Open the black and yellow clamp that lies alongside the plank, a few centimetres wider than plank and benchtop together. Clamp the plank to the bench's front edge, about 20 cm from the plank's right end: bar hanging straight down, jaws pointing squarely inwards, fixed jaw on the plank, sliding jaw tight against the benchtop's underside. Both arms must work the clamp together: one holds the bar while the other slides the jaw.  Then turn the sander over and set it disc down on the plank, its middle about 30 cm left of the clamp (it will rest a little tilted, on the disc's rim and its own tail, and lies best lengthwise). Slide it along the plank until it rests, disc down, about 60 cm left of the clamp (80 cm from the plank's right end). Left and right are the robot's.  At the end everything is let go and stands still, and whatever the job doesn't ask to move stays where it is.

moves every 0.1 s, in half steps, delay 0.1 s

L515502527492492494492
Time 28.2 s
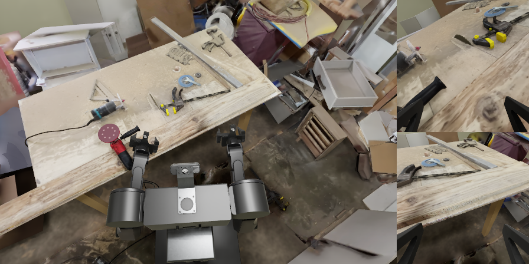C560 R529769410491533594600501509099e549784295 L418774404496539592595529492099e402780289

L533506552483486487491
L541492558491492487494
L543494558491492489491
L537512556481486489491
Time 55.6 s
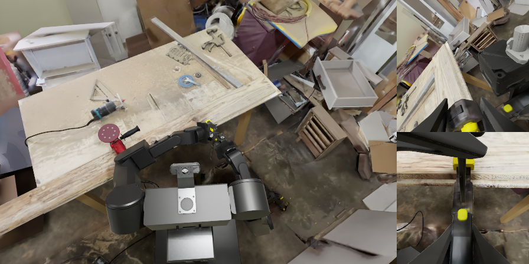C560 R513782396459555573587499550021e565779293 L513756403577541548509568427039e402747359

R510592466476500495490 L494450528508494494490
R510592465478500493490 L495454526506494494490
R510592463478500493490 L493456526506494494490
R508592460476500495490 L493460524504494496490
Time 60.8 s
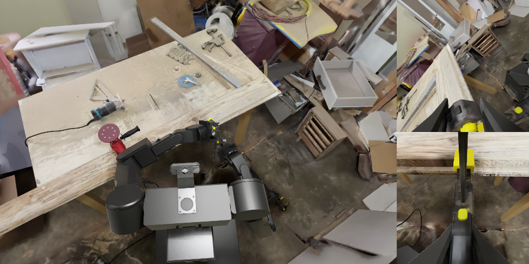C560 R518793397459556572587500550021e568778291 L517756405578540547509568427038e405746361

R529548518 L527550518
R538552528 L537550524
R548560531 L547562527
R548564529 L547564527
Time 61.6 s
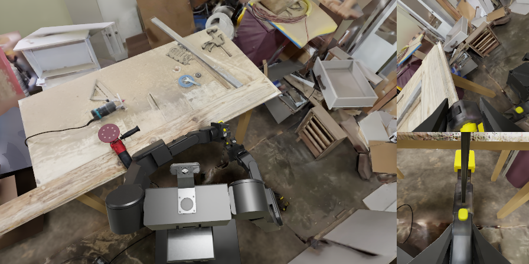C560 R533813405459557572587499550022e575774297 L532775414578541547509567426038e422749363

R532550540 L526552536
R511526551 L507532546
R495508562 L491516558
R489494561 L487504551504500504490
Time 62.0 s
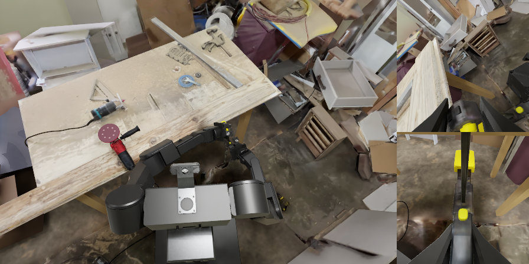C560 R537821409460559570586500550022e576773303 L536784420578541547510566425038e430749363

R485490555 L483504545504500504490
R484496543 L482512539
R479494545 L482512539502498506490
R482486543 L484506535504498508490
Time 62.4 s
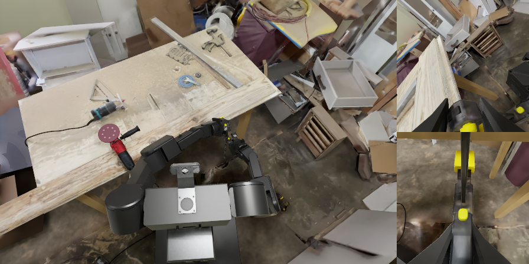C560 R535821418460559570586499550022e574773312 L534785428579540547511566426037e432745366

R484484541 L484504531504498506490
R482484537 L484506527504498506490
R480486533 L483510525502498506490
R480484533 L483508525502500506490
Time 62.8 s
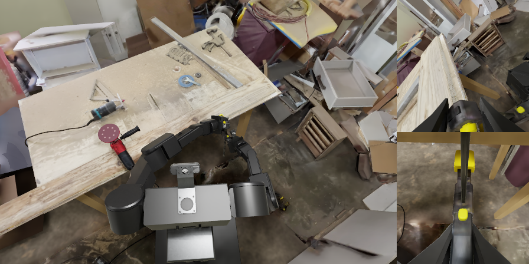C560 R534821421460560570587499550022e573773315 L533784432579539547511566426037e433743368

R480480537504502504490 L482506527504500506490
R480478537504500504490 L483506525504498508490
R480480531504500506490 L485506519504498508490
R483482525504500506490 L487508513502498508490
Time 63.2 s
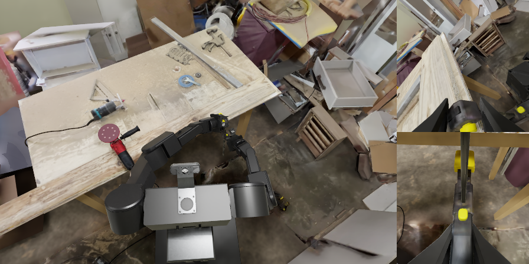C560 R533821424461560570587499550021e572773318 L532784434579539547511566426037e434742369

R485482521504500506490 L489508509502498506490
R485482521 L491508510502498506490
R487482521 L491508510502500506490e502488508
R487482521 L489508509502498506490
R485480521 L489508509504500508490
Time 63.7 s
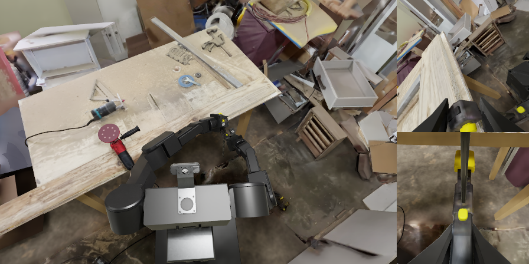C560 R533822424461560570587499550021e571773318 L532785434579539547511566426037e434741369

R485480521 L494504508504500506490
R485480521 L496504508504500506490
R485480521 L494504508504500506490
R485480521 L494504508502500506490
R485478521 L494504508504500506490
R485478521 L494504508504500506490
R485478521504502504490 L494504508502500506490
R485480521 L494504508502500506490
R485478521504500504490 L494504508504500506490
R487478521504500504490 L494504508504500506490
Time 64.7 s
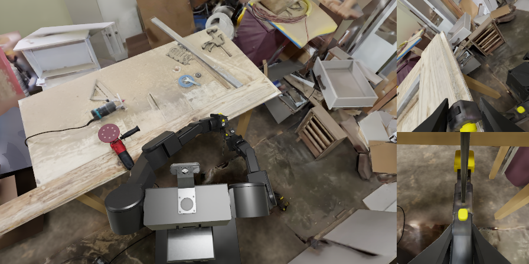C560 R533822424461560570587499550021e571773318 L531785435579540547511566426037e434741369

R487480519504500504490 L494506506502500506490
R487480519504500504490 L494506506502500506490
R487482517504500504490 L494506506502500506490
R487480519504500504490 L494506506502500506490
R487480519504500504490 L494506506502500506490
R487482517504500504490 L494506506502500506490
R487482517504500504490 L494506506502500506490
R487482517504500504490 L494506504502500506490
R487482517504500504490 L494506504
R487482517504500504490 L496506504
R487482517504500504490 L498506504
R489468523510500507490 L488528495499500510490
R492456528516500509490 L479550489495500514490
R490438537520500509490 L477566479493500516490
R489424545522500509490 L474580470491502518490
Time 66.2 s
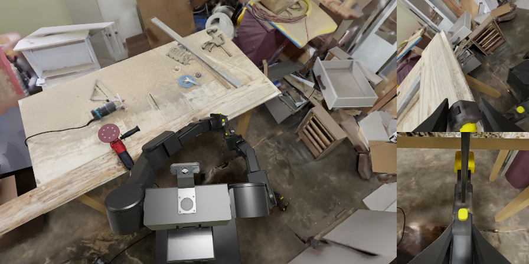C560 R532821425460558571586499550022e571773318 L531785435578540547510566426037e434741369

R489416549524500509490 L472588466489502519490
R491408556524502509490 L470598462489502519490
R493402556524502507490 L470598460489502519490
R495394558524504507490 L470602458487504519490
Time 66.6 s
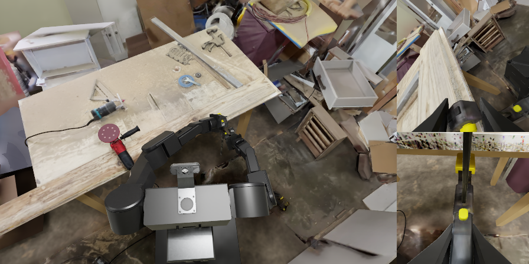C560 R531819425457555572586499551022e571773318 L530786435577542548509567426037e434741369

R499394556522504507490 L474598459487504517490
R499396554522504507490 L476598457489504517490
R501398552522504507490 L476598457489504517490
R501398552522504507490 L478600455487504517490
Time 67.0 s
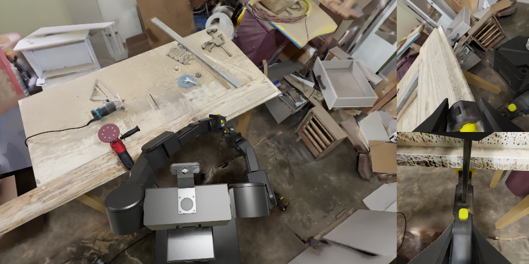C560 R530814426457554573586499552022e571773318 L529788435577542549509568427037e434741369

R501402548522504507490 L478602455487504517490
R501402548522504507490 L479604453487504517490
R501394548522504507490 L479606453487504519490
R499388548524502509490 L479608453487502519490
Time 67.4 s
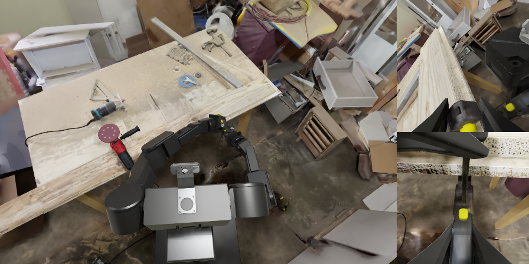C560 R530812426457554573586499551022e571773318 L529788436577542548509568427037e434741369

R499382548526502509490 L479610453489502519490
R499374548528502508490 L479612453489504519490
R500500500500500500490 L500500500500500500490
R500500500 L500500500
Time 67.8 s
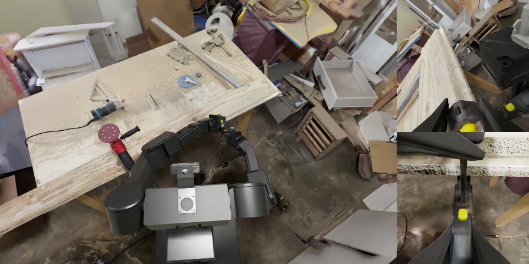C560 R530812426458555572587500550021e571773318 L529788436577541549509569428037e434741369

R500506502 L500494498
R504504504 L500496498
R504504502 L500496498
R504504504 L500496498
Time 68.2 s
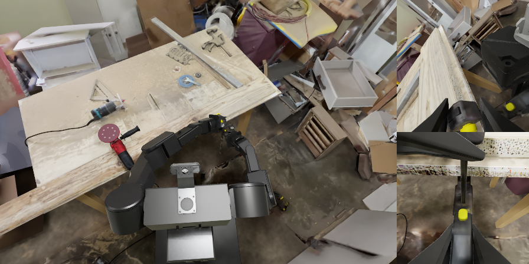C560 R530812426458554572586500551021e571773318 L529788436576542549509568428037e434741369

R504504502 L500496498
R504502502 L500496498
R504500502
R504496502 L500498498
R506494502 L502500498
R506492502 L500500496
R504490500 L502502496
R504488500 L502502496
R504486500 L502504496
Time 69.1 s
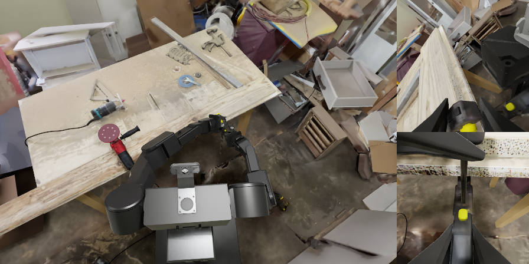C560 R530812426458555572586500551021e571773318 L529788436576542549509568427037e434741369

R502486500 L502504496
R502488500 L502504496
R504488500 L502504496
R504488500 L502504496
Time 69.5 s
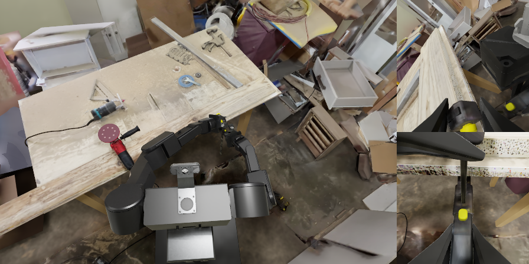C560 R530812426458555572586500551021e571773318 L529788436576542549509568427037e433741369

R502488500 L502504496
R504488500 L502504496
R502488500 L502504496
R502488500 L502504496
R502488500 L502504496
R502488500 L502504496
R502488500 L502504496
R502488500 L502504496
R504488500 L502504496
R499472516510502505490 L495524486498502506490
R496454530518500507490 L489544477495502510490
R494436540522500507490 L484560469493502512490
R493416550524502507490 L478578461491504516490
R493404554526502509490 L476588457489504517490
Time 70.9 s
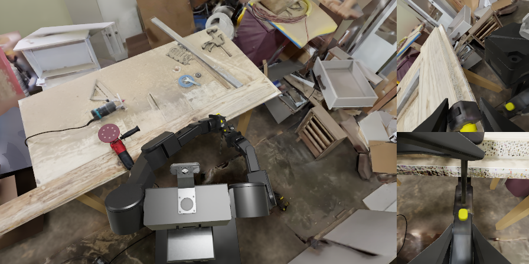C560 R530812426457553573586500551022e571773318 L529788436576542550509568428037e433741369

R493390560530502510490 L475598451489504519490
R493380560532502510490 L475606449489504519490
R493366560533502512490 L473612446489506519490
R493366560531502512490 L473612446489506519490
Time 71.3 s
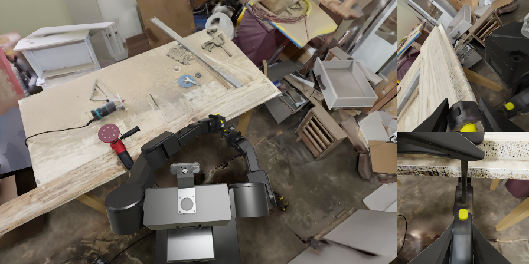C560 R529812426456552573586499552022e571773318 L529788435575543550509569428037e433741369

R493368560531502512490 L473612448487504519490
R493366560534502510490 L473612448487504519490
R493368560534502510490 L473612448487504519490
R493368560532502510490 L473612446487504519490
R493368560532502510490 L473612448487504519490
R493366560534502510490 L473612448487504519490
R493366560534502510490 L473612448487504519490
R493368560532502510490 L473612448487504519490
R493368560532502510490 L473612448487504519490
R493368560534502510490 L473612448487504519490
R493366560534502510490 L473612448487504519490
R493368560532502510490 L473612448487504519490
R500500500500500500490 L500500500500500500490
hold
R495500510 L500504498
R497498512 L498506498
